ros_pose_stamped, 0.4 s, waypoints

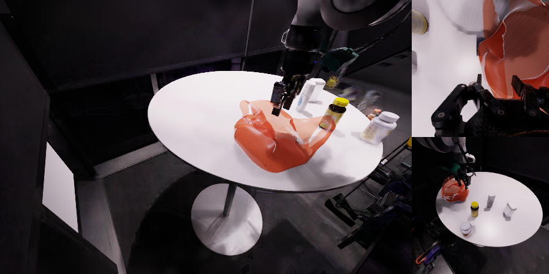R 539 79 90, 0 1 -100, -14 99 1, 61. Camera 294 520 332, 65 -44 -62, -54 -84 3
pose: {position: {x: 0.5392, y: 0.0787, z: 0.0905}, orientation: {x: 0.070, y: -0.998, z: -0.003, w: 0.002}}
gripper: {position: 0.0606}

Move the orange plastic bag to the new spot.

pose: {position: {x: 0.5409, y: 0.0605, z: 0.0721}, orientation: {x: 0.070, y: -0.998, z: -0.001, w: -0.001}}
gripper: {position: 0.0170}
